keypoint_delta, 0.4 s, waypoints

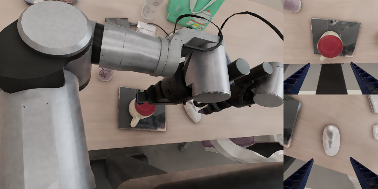R 494 583 133, 0 100 0, 87 0 49, 91. L 215 519 118, 0 100 0, 100 0 8, 102. Camera 702, 30 92 26, 95 -31 0

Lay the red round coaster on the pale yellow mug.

done
